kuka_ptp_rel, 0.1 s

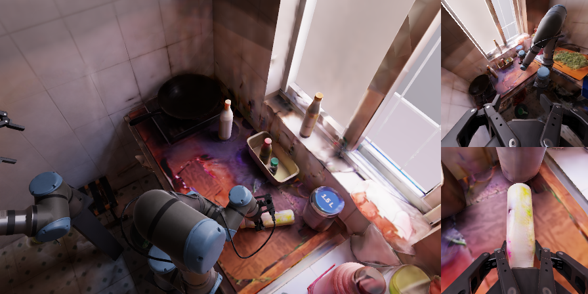R joints -93 -92 -149 -14 75 47, 351 -509 32, 23 -30 -93, -79 -61 1, 61. L joints -130 -34 -88 -102 86 25, -9 91 634, 50 -54 -68, -85 -47 -25, 88. Camera -153 -593 1291, 49 28 -82, 49 -87 0

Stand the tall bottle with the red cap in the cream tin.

R: PTP_REL {A1 0.06, A2 0.02, A3 0.05, A4 -0.17, A5 -0.10, A6 -0.16}
R: GRIP(21.0)
